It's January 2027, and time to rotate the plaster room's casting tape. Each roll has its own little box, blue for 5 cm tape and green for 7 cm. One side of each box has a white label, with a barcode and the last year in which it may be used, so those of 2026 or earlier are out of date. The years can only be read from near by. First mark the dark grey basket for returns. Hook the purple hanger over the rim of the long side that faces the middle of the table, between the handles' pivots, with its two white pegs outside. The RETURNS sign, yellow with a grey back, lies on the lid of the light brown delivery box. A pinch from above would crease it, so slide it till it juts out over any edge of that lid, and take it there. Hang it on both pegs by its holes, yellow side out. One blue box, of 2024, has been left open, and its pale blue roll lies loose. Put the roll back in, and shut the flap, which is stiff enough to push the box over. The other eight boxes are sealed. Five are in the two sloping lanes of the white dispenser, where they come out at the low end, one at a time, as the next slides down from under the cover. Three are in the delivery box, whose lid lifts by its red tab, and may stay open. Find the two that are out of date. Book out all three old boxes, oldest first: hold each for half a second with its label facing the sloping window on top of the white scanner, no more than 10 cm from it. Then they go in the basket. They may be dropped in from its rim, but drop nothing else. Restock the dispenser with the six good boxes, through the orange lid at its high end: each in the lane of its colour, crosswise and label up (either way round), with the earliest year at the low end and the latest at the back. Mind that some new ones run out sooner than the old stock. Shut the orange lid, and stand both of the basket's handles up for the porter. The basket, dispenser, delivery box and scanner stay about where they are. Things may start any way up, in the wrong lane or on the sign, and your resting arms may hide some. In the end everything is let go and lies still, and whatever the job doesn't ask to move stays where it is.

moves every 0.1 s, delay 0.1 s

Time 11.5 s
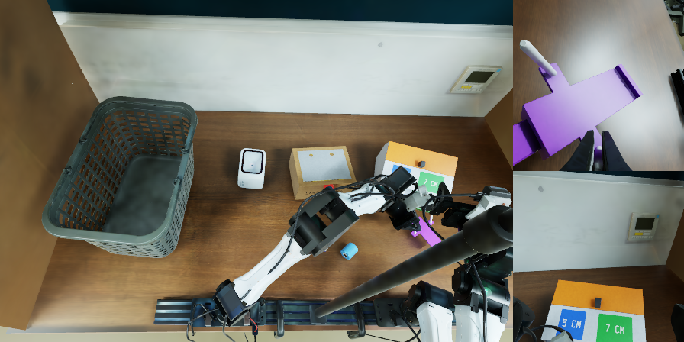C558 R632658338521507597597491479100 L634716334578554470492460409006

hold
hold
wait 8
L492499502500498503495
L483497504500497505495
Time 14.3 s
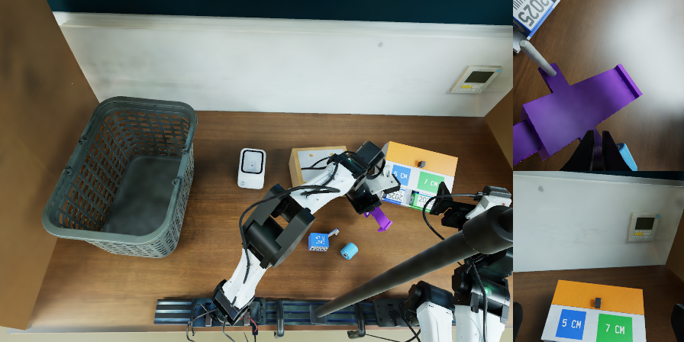C558 R632658338521507597597491479100 L591698342560580494522476406006

L464494509509495511495
L456492509509494512495
L467493510508495509495
L466492510509495509495
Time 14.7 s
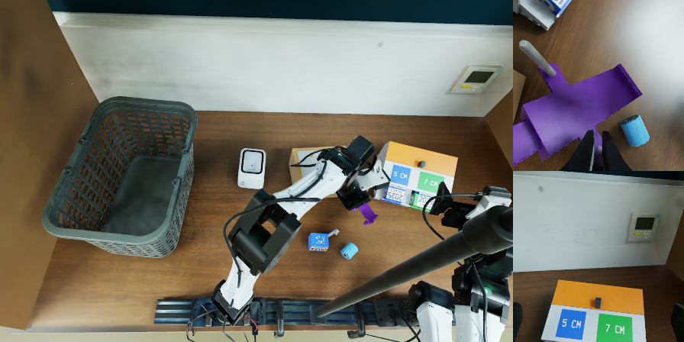C558 R632658338521507597597491479100 L582694344554584501527483405006

L462494509508495511495
L455493509509494513495
L466494510508495510495
L466494509509495511495
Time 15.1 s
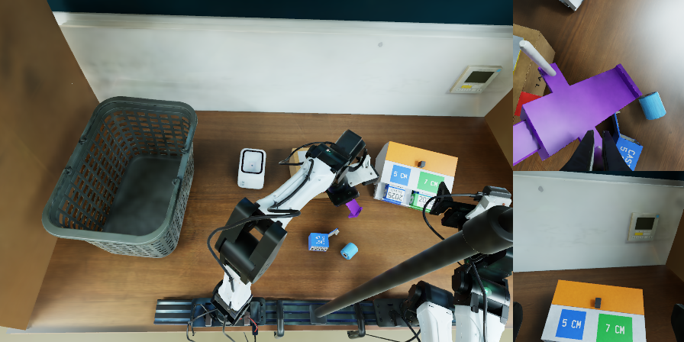C558 R632658338521507597597491479100 L570688347548587512534494406006

L462495508508494512495
L455492509509493513495
L464493509508495510495
L464493509509495511495
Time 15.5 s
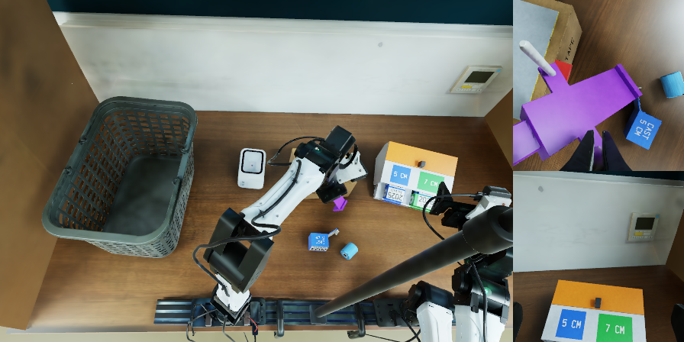C558 R632658338521507597597491479100 L559684349540589521539504408006

L460495507508495513495
L453494508508493514495
L463495508507495512495
L463495507508495512495
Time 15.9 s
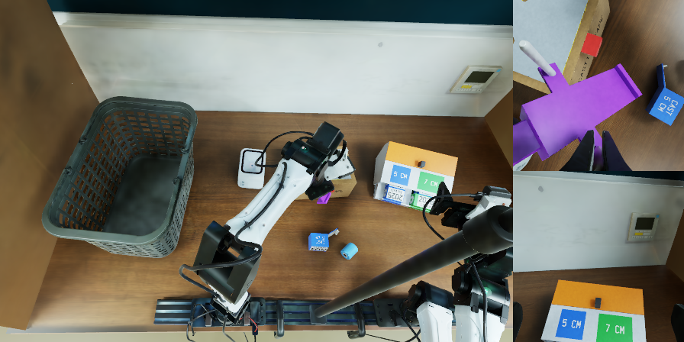C558 R632658338521507597597491479100 L548679350532590530543515411006

L460495506508495513495
L453493506508493514495
L462494506507494512495
L462495506506494513495
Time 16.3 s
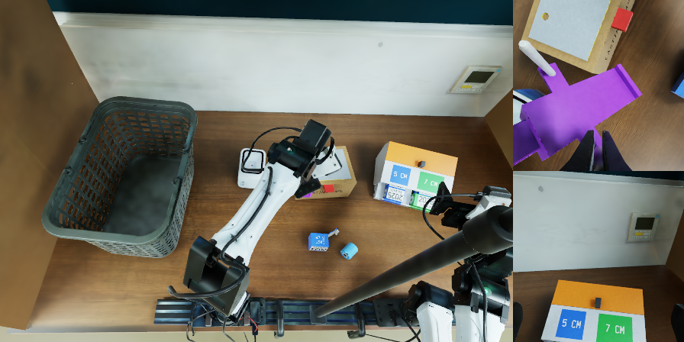C558 R632658338521507597597491479100 L539676351525589537545524414006

L458497504506494515495
L451495505507493516495
L462496504506494513495
L461495503505494514495
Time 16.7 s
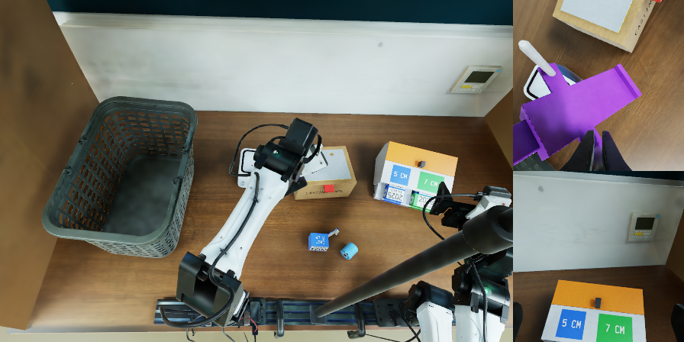C558 R632658338521507597597491479100 L526671353514587547547536419006

L458497501504493515495
L450496501505492517495
L462497501504494514495
L461498500504494515495
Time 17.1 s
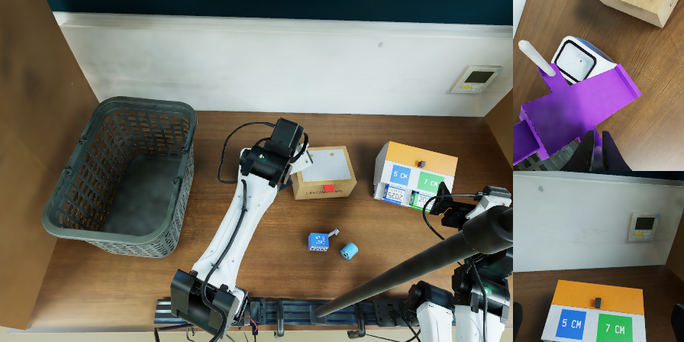C558 R632658338521507597597491479100 L515668353503585553548545425006

L458499499503493516495
L450497498504491517495
L463498500503494514495
L463498499502494514495
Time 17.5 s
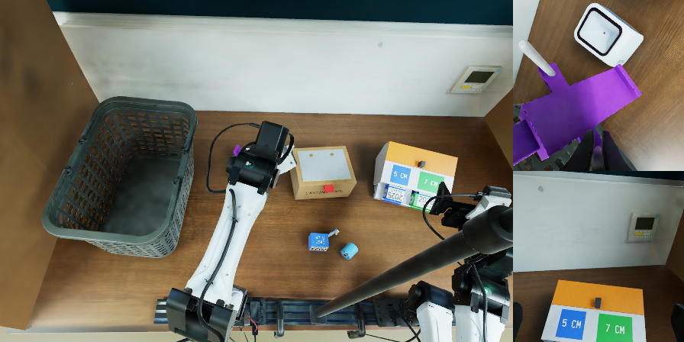C558 R632658338521507597597491479100 L503666352490581557548554431006

L459500498502493515495
L452499496502491517495
L453499494501491517495
L459499495500492516495
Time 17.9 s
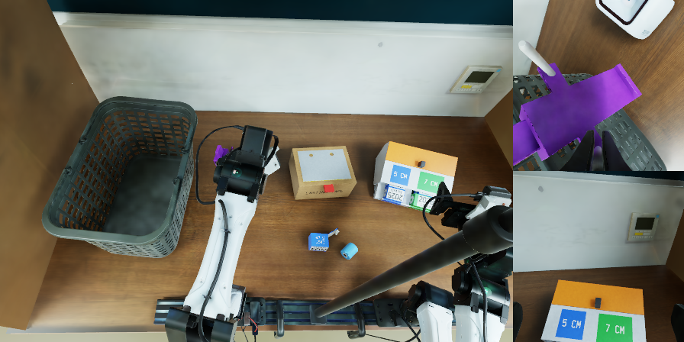C558 R632658338521507597597491479100 L491665351478577559546562436006

L465502496499493515495
L470502497499494513495
L475502497499495511495
L478502497499495510495
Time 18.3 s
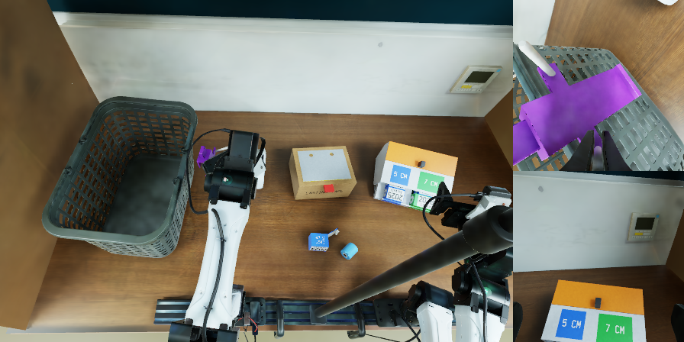C558 R632658338521507597597491479100 L482664349467573559543568440006

L481503498498496509495
L482503498498496508495
L484503498498496507495
L484503498498495507495
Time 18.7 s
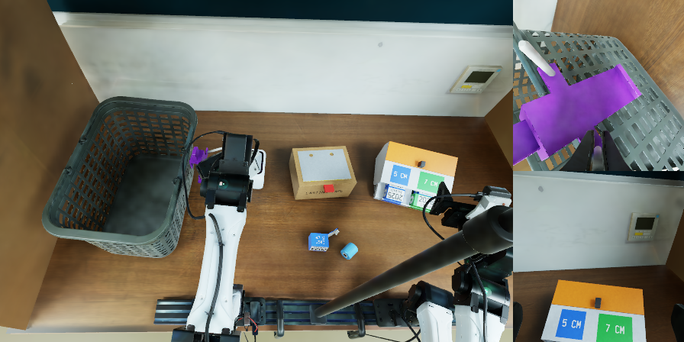C558 R632658338521507597597491479100 L478664348463572559540570441006

L484503498498495507495
L486504499498495506495
L489503500498496505495
L491503501499497505495
